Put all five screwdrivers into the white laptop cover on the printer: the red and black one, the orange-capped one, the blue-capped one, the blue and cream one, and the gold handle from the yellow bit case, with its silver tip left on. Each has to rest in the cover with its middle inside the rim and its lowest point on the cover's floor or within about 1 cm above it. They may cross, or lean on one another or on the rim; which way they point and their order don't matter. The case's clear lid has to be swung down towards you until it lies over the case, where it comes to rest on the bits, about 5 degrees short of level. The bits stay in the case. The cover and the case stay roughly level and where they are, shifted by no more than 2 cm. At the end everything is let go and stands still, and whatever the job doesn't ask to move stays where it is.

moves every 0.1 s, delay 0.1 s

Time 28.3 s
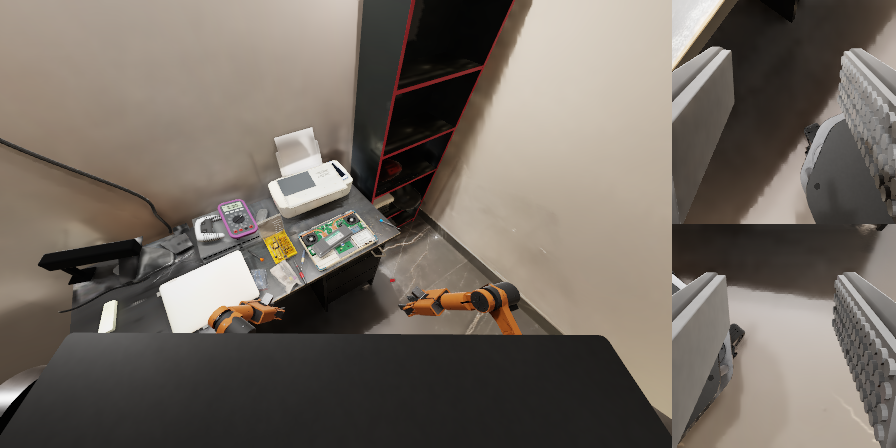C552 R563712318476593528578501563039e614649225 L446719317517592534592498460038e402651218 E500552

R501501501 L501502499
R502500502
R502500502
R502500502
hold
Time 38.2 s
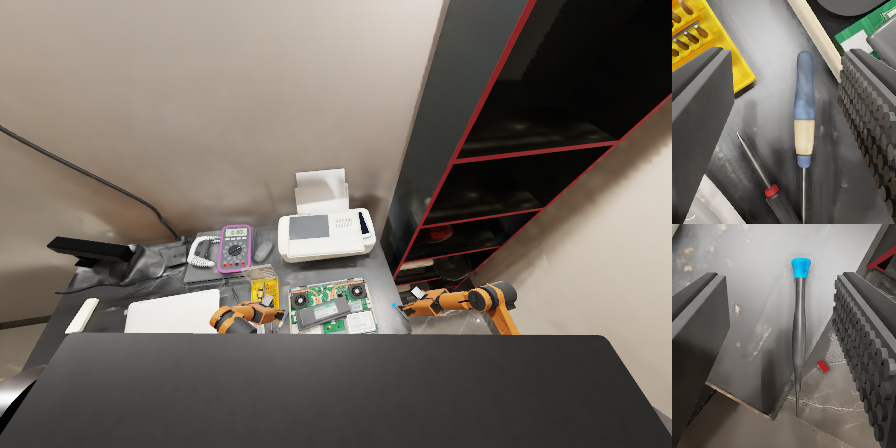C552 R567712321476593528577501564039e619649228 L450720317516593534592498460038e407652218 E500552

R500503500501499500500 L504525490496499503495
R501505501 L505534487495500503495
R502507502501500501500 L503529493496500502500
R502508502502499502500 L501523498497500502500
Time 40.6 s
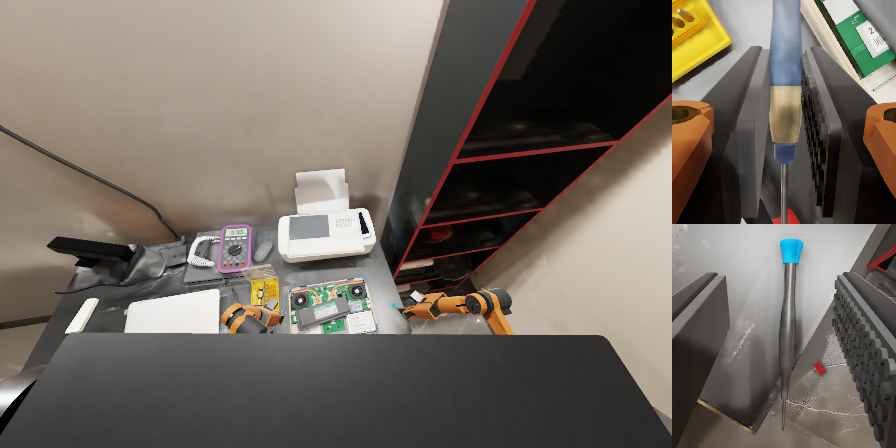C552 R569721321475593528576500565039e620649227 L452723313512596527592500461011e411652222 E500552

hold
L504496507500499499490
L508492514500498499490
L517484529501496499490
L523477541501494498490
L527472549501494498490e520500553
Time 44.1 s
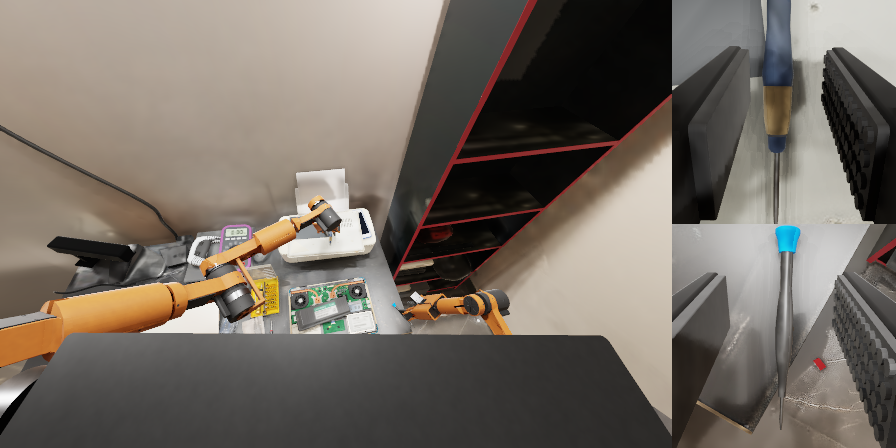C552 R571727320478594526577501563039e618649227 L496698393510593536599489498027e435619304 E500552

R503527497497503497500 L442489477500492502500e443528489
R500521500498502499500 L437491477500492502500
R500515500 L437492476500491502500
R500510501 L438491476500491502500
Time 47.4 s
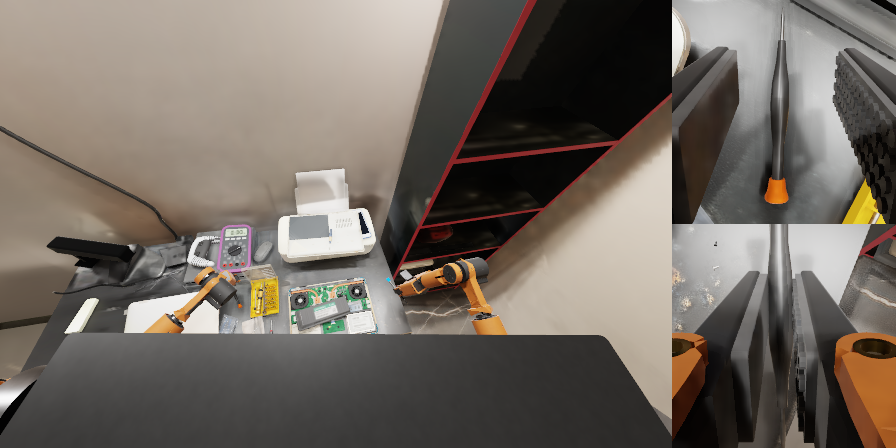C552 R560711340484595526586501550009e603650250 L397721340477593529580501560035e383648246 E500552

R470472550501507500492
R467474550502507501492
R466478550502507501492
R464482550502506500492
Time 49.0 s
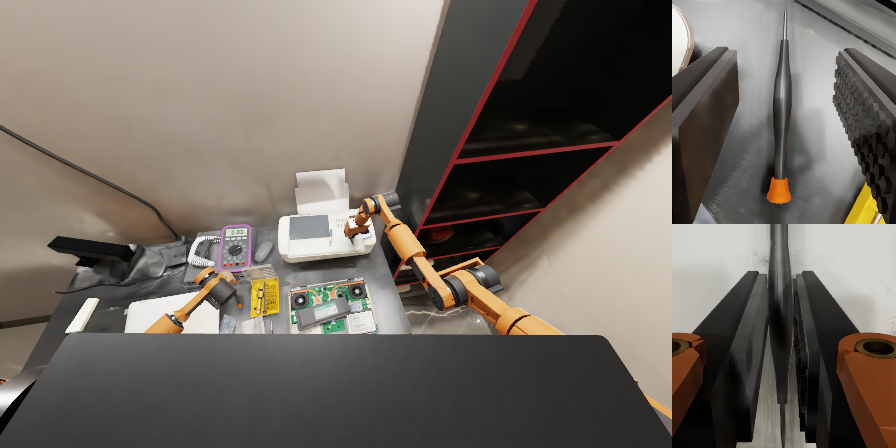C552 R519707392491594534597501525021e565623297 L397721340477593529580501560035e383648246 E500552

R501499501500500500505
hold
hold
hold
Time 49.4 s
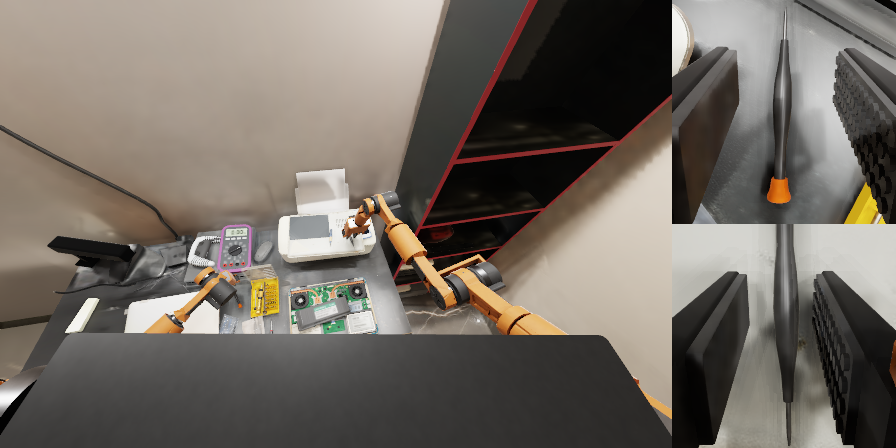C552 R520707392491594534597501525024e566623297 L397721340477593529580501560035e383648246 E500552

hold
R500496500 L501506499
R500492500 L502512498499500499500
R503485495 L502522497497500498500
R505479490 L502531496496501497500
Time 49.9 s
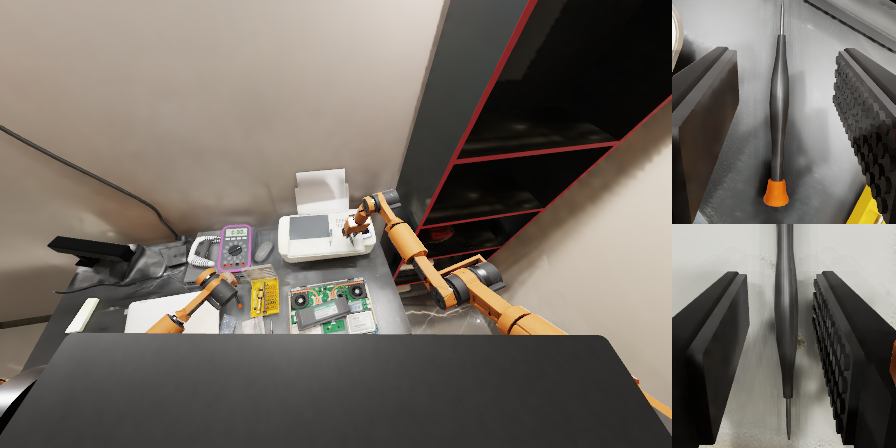C552 R520702392491593534597501525024e567625295 L398727339478594527580501560035e383648247 E500552

R511485477500500500506 L501526497497501498500
R517492465500500500506 L500519500498500499500
R520496460499500499507 L500513501
R519496460499500500505e523525473 L501509501
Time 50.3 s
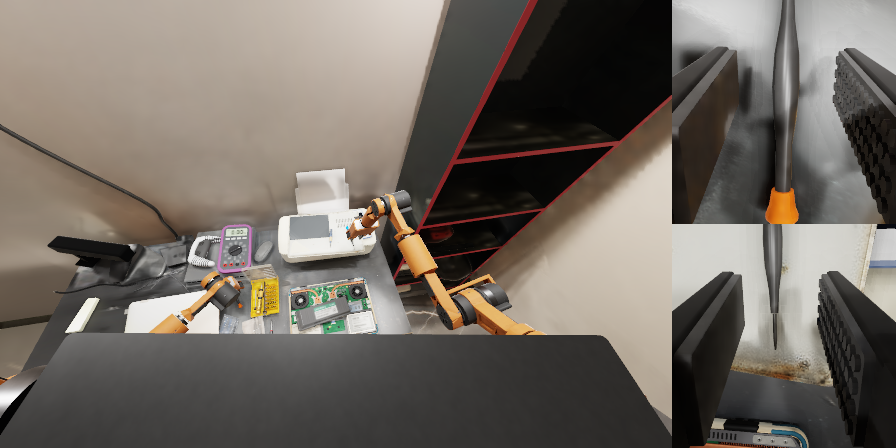C552 R527696377491594534597501525030e574635285 L398737339481595524580501559035e384648248 E500552

R519496461500500500506e524522473 L501505500500500500465
R520496462500500499505 L500501500500500500465
R517496466500501500505 L500500500500500500477
R515496470 L500500500500500500493
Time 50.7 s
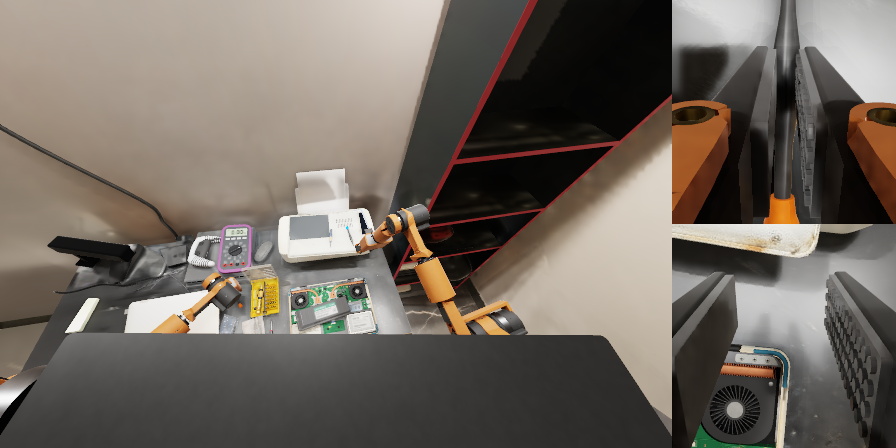C552 R534694364491593535597500525034e580642275 L398737339481595524580501559007e384648248 E500552

R512498476 L500500500500500500493
R509499481 L500500500500500500493
R506499487 L500492500
R503500492 L500483500
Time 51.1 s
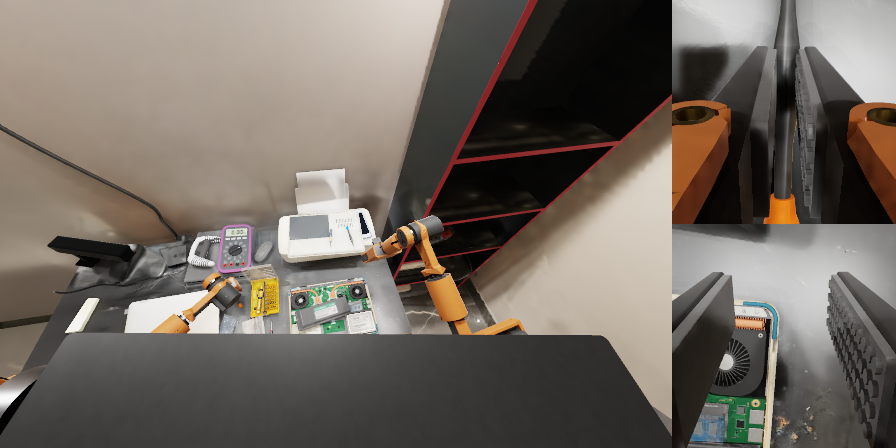C552 R538693355491594534597500524035e584646269 L398736339481595524580501560007e384648248 E500552

R502500497 L500473501
L500467500
L500475500
L500484500e503501500
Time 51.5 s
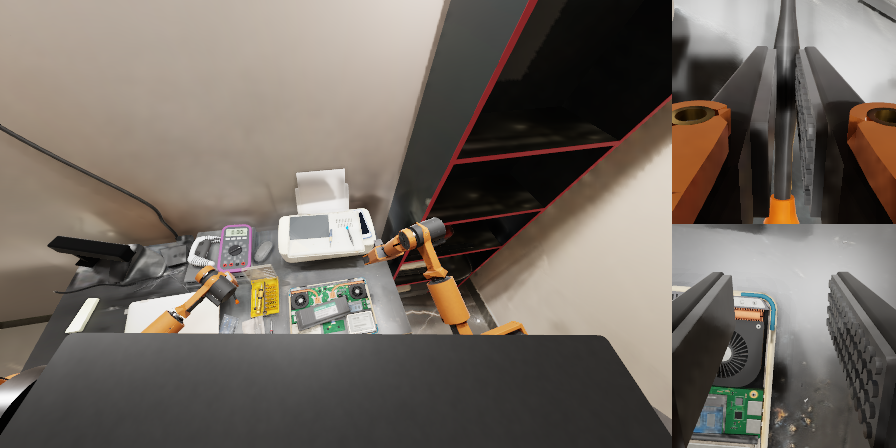C552 R538693355491593534597500524035e585646268 L398724339481595525580501560007e383648248 E500552

L500493500e504502499
hold
hold
hold
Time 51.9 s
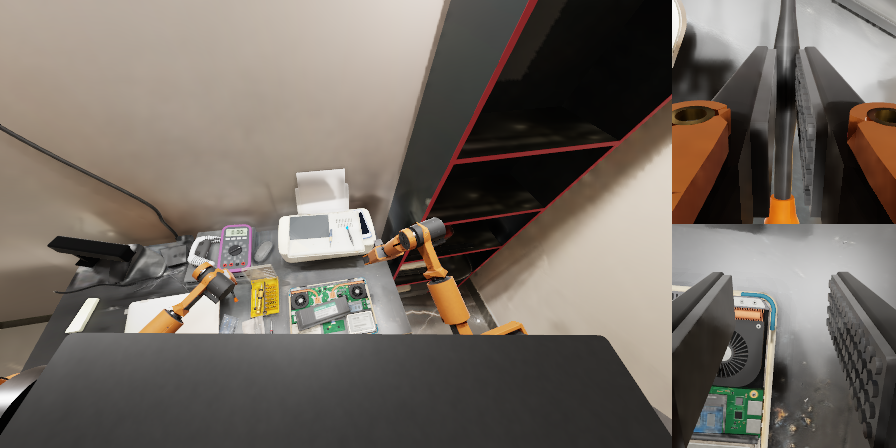C552 R538693355491593534597500524035e585646268 L398722339481595525580501560007e383648247 E500552

L503500492500501500493
L506501485500502500493
L522497477500505500493
L538490472500508500493
L548483479500509500493
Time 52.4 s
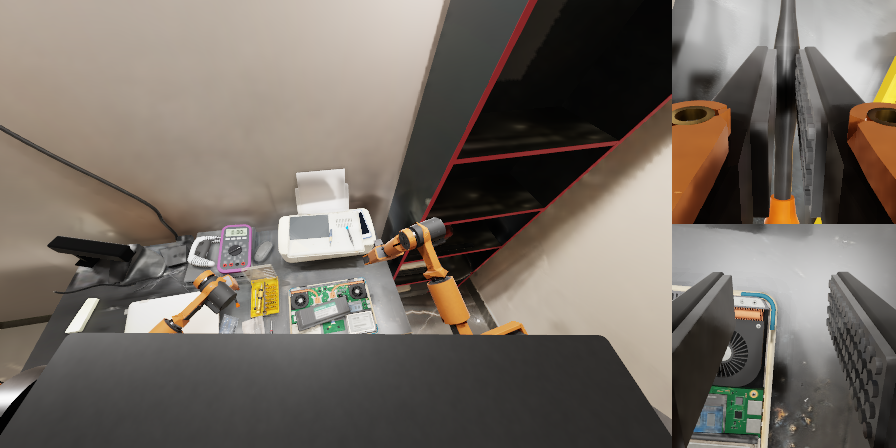C552 R538693355491593534597500524035e585646268 L407720331483595526584501554007e386649243 E500552

L553477488501509500493
L555474494501509499493
L555474498501509500493e536506510
L555474505501509500493e541505516
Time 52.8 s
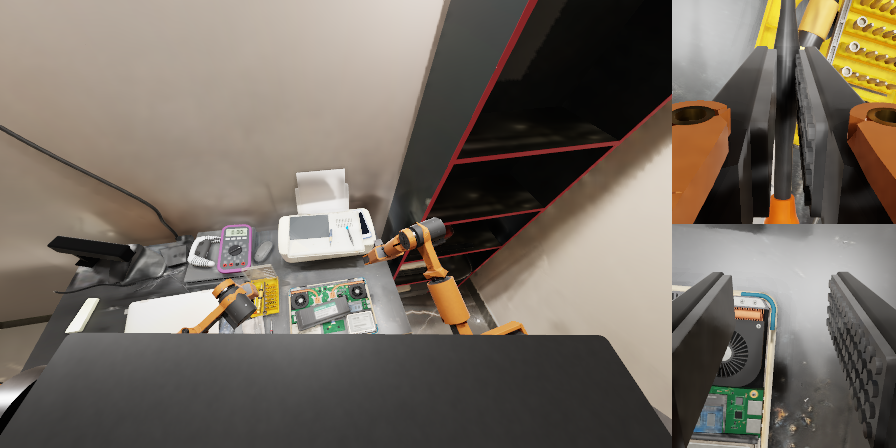C552 R538693355491593534597500524035e585646268 L431710326486595529591501541007e397652244 E500552

L555474509501508500493
L554476519501508500493
L552480527501509499493
L546484537501509499494
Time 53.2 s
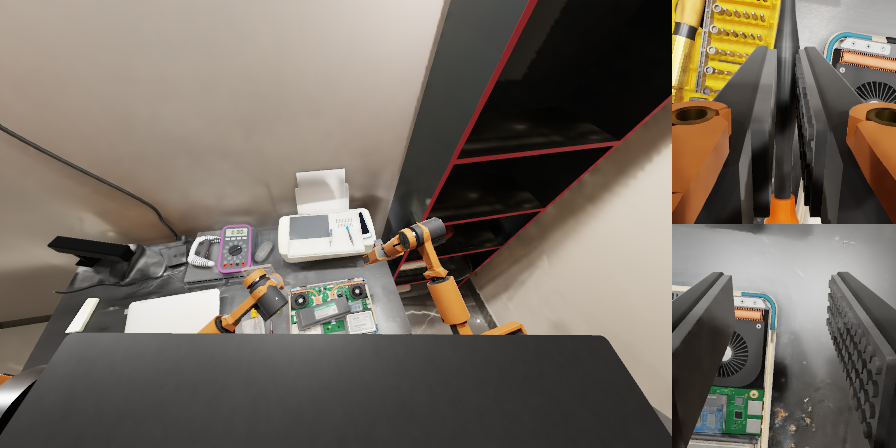C552 R538693355491593534597500524035e585646268 L454700334491594532596500529007e413651256 E500552

L542489544501509500494
L536493551501509500494
L530497554501509500494
L526498556501509500494
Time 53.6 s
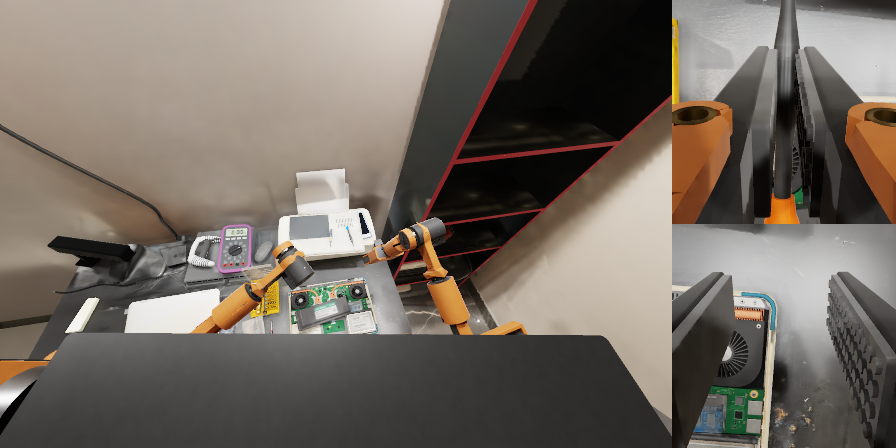C552 R538693355491593534597500524035e585646268 L470697354495594534599500514006e423644275 E500552

L525499557501509500494
L525499558501508500494e507468550
L525499557501508499494e507463550
L521502553502508500494
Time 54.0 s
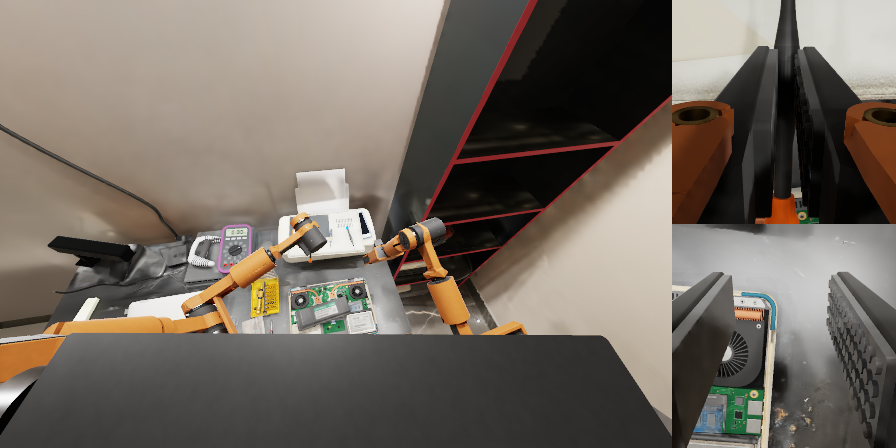C552 R538693355491593534597500524035e585646268 L481698379500594535600500501006e429632293 E500552

L519506546501507500494
L513513526500504500494
L505518510e502489511
L501517502e496494507
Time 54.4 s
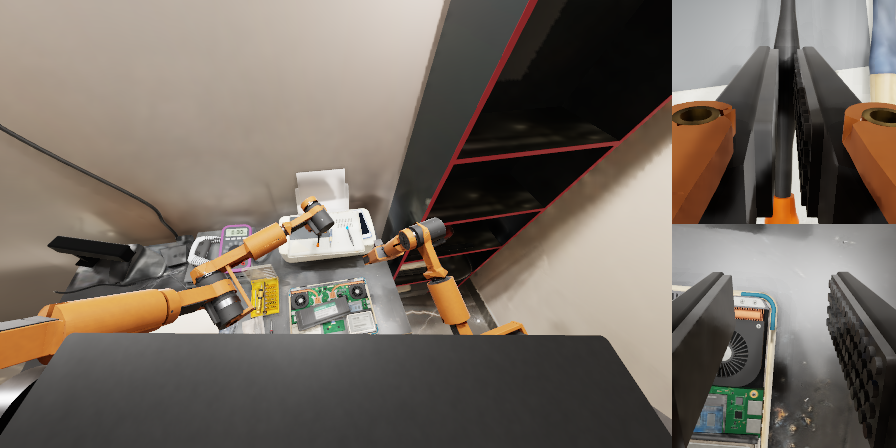C552 R538693355491593534597500524035e585646268 L487704391502594535600500494005e433621303 E500552

L499512500
L500505500500500500521
L500501500500500499521
L500500500500500499517
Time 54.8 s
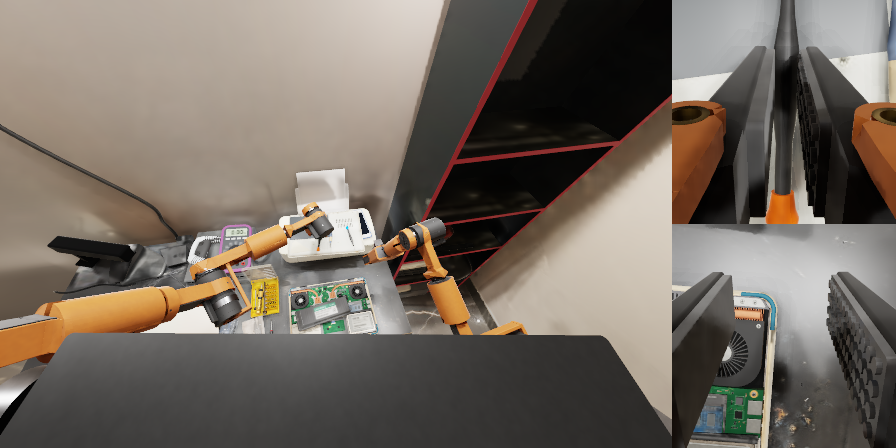C552 R538693355491593534597500524035e585646268 L486706391502593536600500494022e433620304 E500552

hold
hold
hold
L500491500501499501500
L499482499
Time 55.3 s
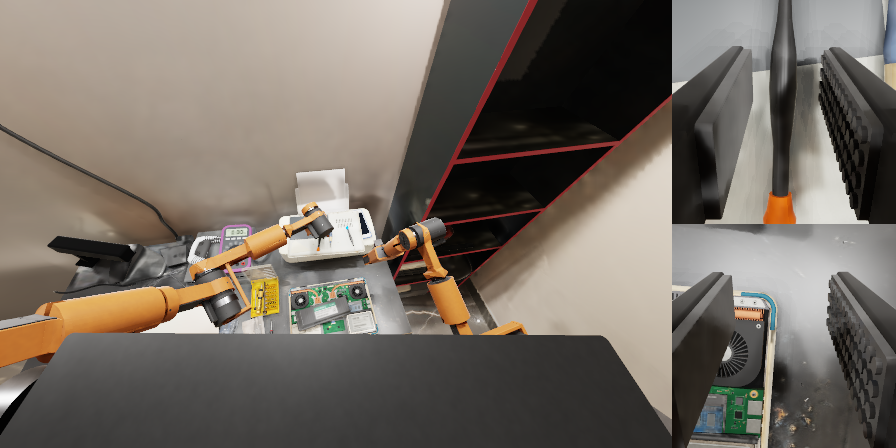C552 R538693355491593534597500524035e585646267 L486705391502593536600500495025e431622303 E500552

L490483478500498501500
L480487457501497501500
L474497445501497502500
L472502441500497502500
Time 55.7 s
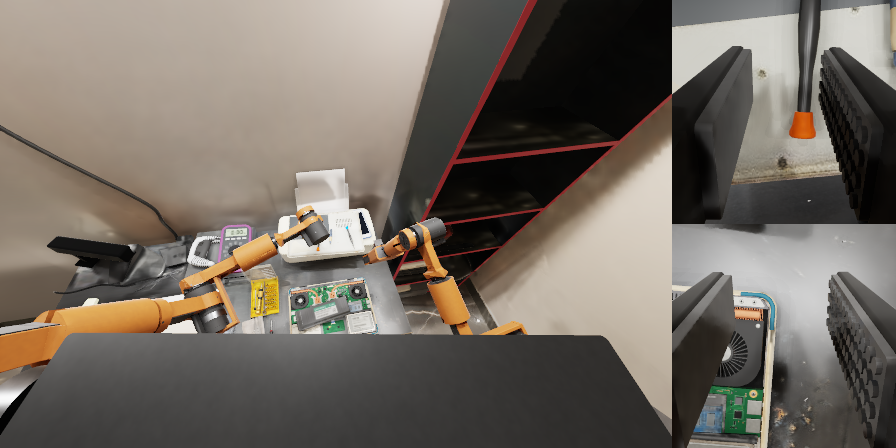C552 R538693355491593534597500524035e585646268 L480698377499592538600501499025e423631295 E500552

L472505439500497502506
L472506440501496502506
L473509440501496502506e489531440
L473512440500497502500e495530433
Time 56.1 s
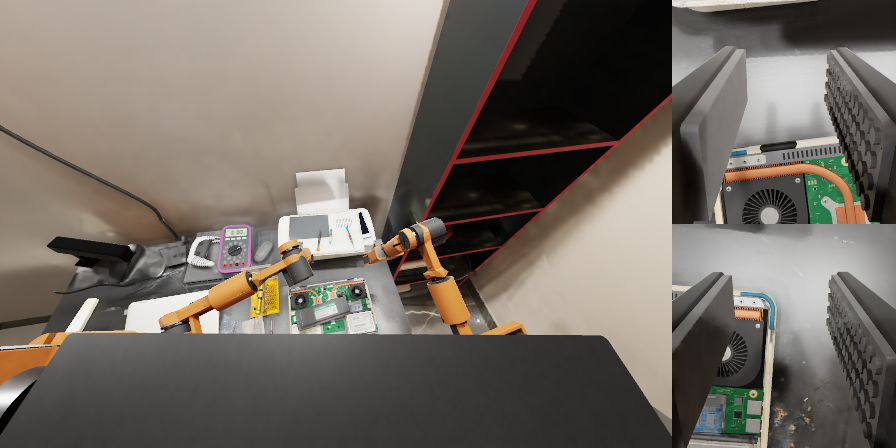C552 R538693355491593534597500524035e585646268 L467700352494592540600505504030e412644276 E500552

L475514438500496502500
L475516440501496502500
L476518441501497502500e489513430
L475520441500497502500e494509423
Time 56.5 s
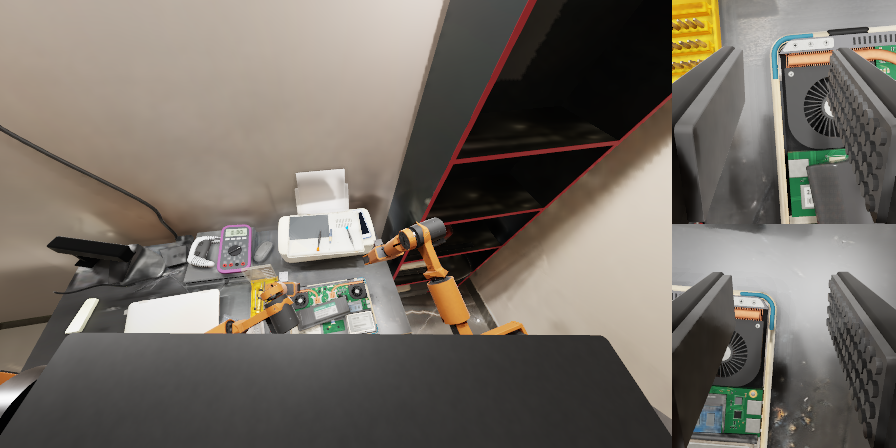C552 R538693355491593534597500524035e585646268 L455707323489591540599508510031e405652246 E500552

L477522440500496502506
L476521442501497502506
L481520452500498501505e491493438
L485520461499498501500e501491443
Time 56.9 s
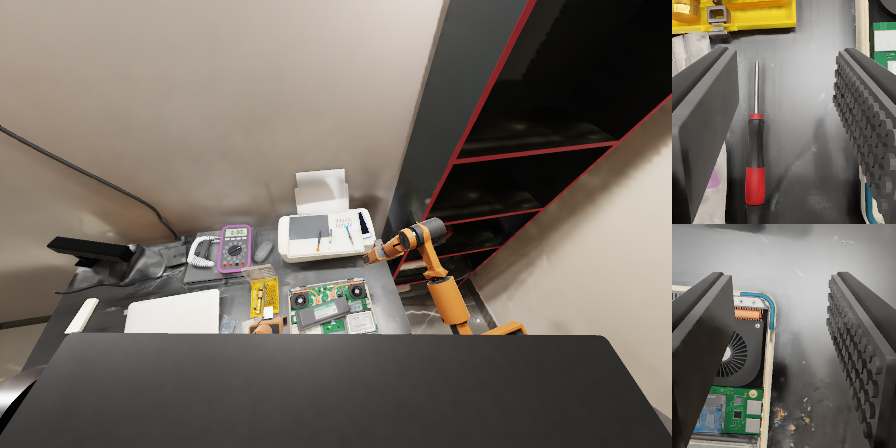C552 R538693355491593534597500524035e585646268 L447715303485590541598510514035e400652224 E500552

L492518477498498499500
L497515491497500498500
L499507498e505498492
Le508499491
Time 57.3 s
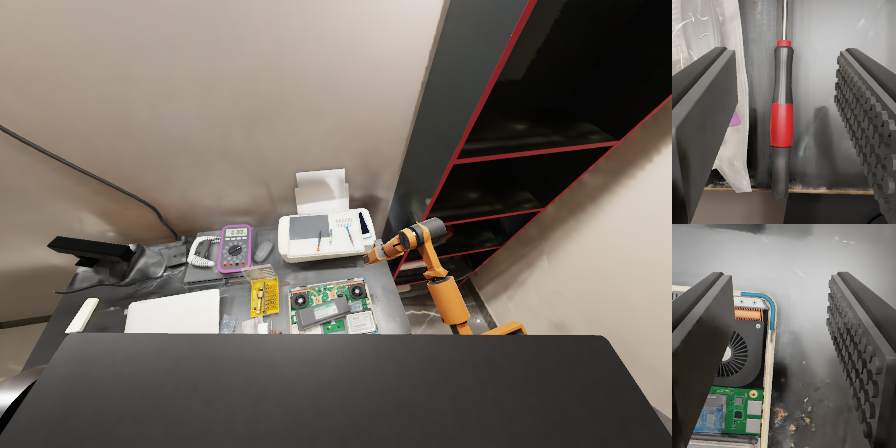C552 R538693355491593534597500524035e585646268 L444721298486591538598509515036e400650213 E500552

hold
hold
hold
L500507498499500499500
L500513495498500498500
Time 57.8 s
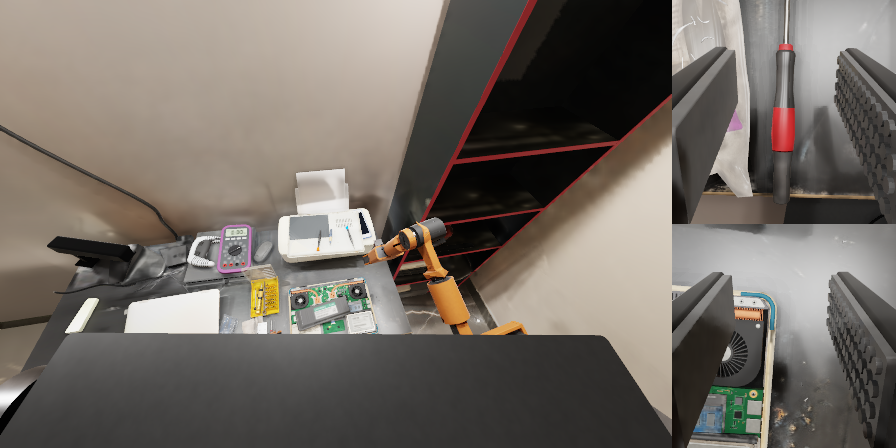C552 R538693355491593534597500524035e585646268 L445722297487592538599508515036e401650211 E500552

L500523491496499496493
L499532490495499494493e496497493
L498528494496500496494e498498495
L498521497497500497500
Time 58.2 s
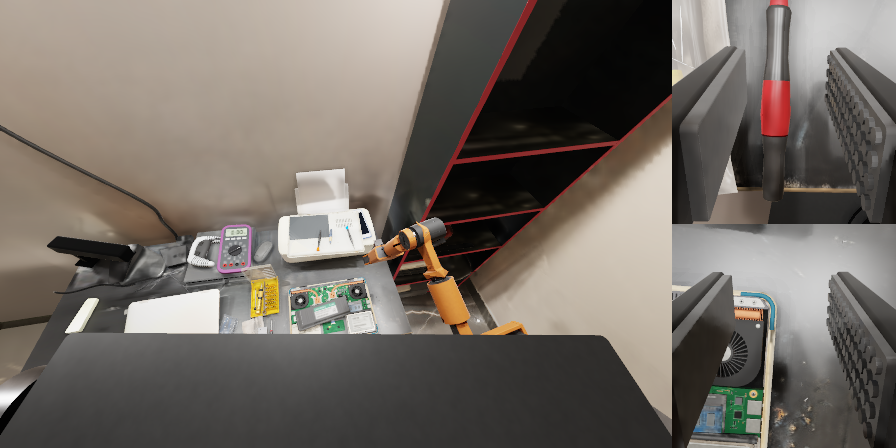C552 R538693355491593534597500524035e585646268 L444733293492595532599503516029e399649210 E500552

L499514500
L499511500
L500505500500500500471
L500500500500500500471
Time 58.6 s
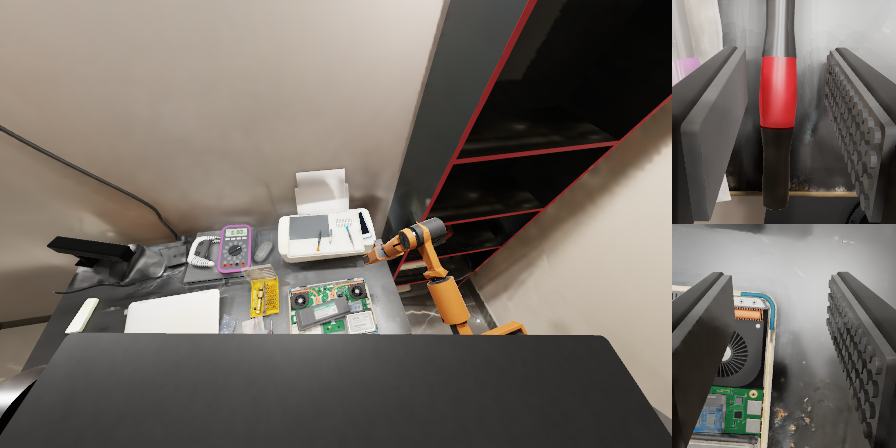C552 R538693355491593534597500524035e585646268 L444738292494595530599501515016e398649210 E500552

L500500500500500500484
L500501500500500500488
L500500500500500500488
L500499500500499500488
L500492500
L501484500
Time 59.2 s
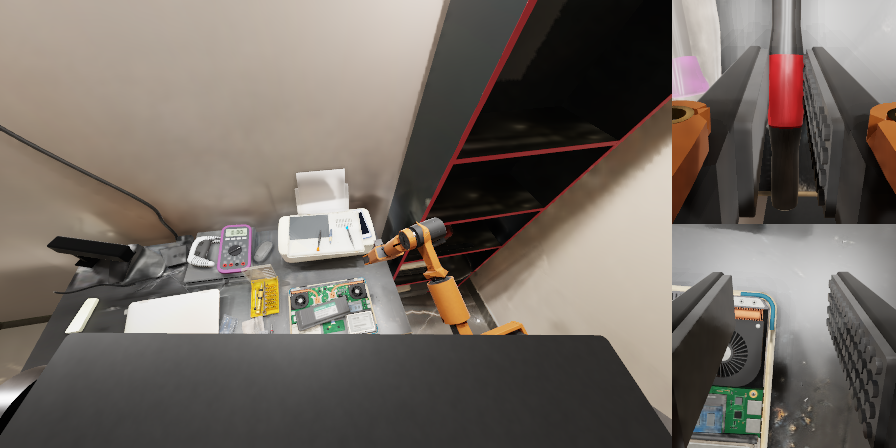C552 R538693355491593534597500524035e585646268 L444737293494595530599501516012e398649210 E500552

L502474500
L503467500
L502475500
L501484500
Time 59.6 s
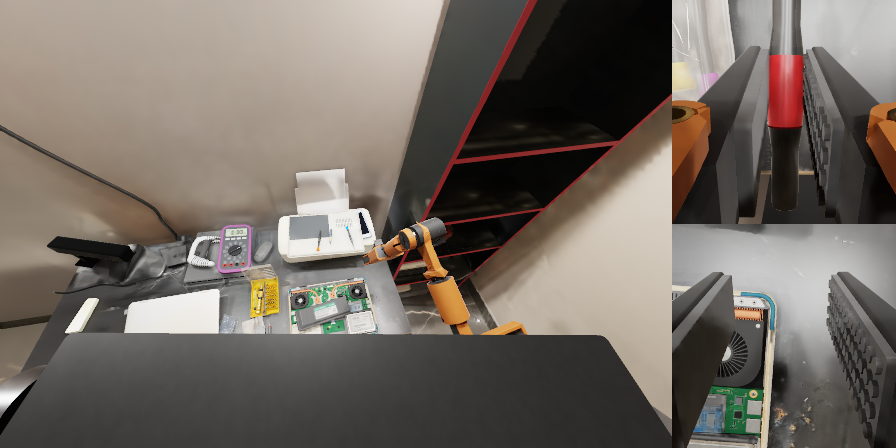C552 R538693355491593534597500524035e585646268 L445725294494595531599501516012e400649210 E500552

L500492500
hold
hold
hold
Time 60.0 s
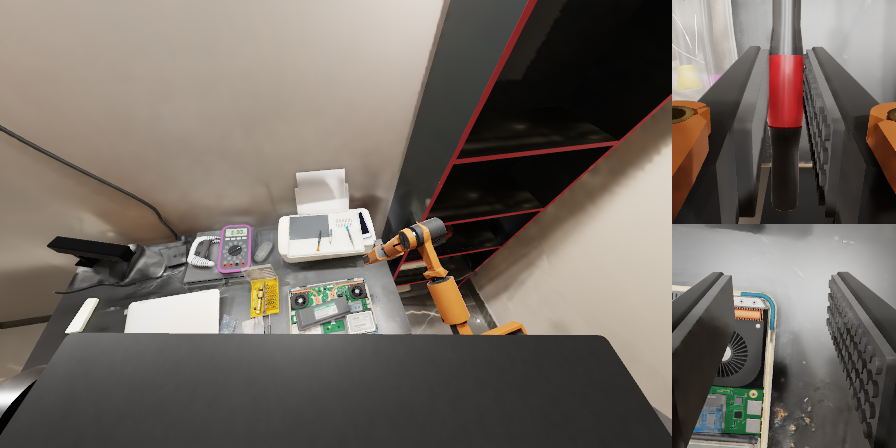C552 R538693355491593534597500524035e585646268 L445723294494595531599501516012e401650211 E500552

L503496508500501500490
L505492516
L511483534501502500490
L515476548501504500490
L518472556502504500490
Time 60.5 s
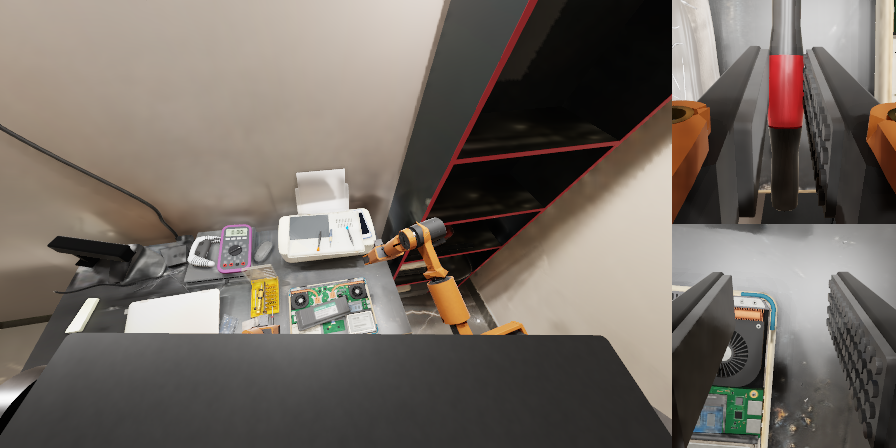C552 R538693355491593534597500524035e585646268 L450716306495595531599501512012e406652222 E500552

L519471558502503499490e529504552
L519471560501503499490e527500555
L519472560501503500490
L519475561502504500490
